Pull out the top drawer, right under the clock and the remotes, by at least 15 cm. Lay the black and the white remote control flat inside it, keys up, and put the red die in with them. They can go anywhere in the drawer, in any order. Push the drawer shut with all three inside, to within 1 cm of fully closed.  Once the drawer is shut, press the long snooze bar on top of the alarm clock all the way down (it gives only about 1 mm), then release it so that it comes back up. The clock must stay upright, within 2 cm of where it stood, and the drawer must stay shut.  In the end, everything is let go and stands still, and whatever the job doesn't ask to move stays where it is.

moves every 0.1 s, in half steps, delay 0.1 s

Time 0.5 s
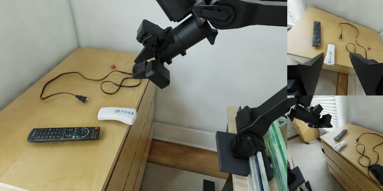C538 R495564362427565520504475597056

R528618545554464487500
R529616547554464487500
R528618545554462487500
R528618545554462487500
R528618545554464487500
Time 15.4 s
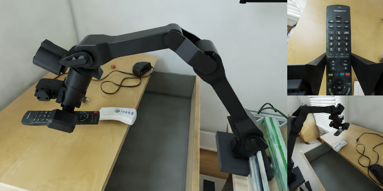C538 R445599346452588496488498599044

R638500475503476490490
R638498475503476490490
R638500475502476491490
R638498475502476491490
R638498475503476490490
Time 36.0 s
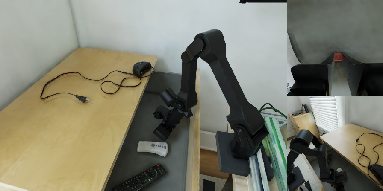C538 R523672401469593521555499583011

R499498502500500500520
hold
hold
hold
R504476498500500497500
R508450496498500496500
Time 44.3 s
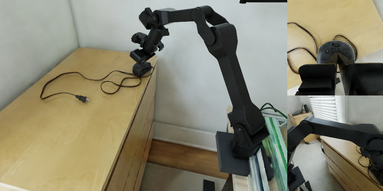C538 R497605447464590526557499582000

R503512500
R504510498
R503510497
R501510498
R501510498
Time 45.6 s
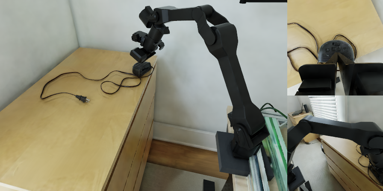C538 R498603447465590525557500582000

R516444490500500500540
R513458493500500500530
R505480497500500500512
R501494498500500500506
hold
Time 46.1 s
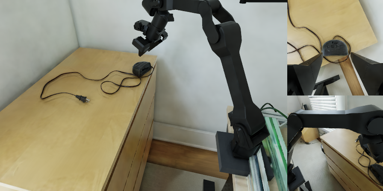C538 R500591446465590525558500582061

hold
hold
hold
hold
hold
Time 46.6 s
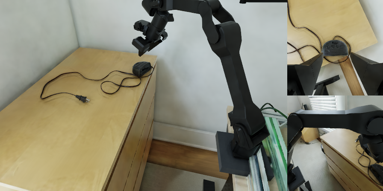C538 R500591446464590525558500582060

hold
hold
hold
hold
hold
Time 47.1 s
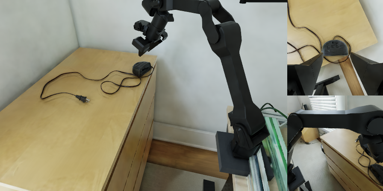C538 R500591446465590525558500582060

hold
hold
hold
hold
hold
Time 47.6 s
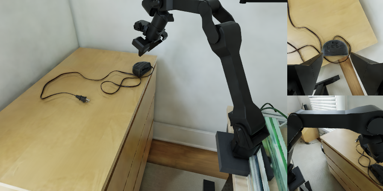C538 R500591446465590525558500582060

done
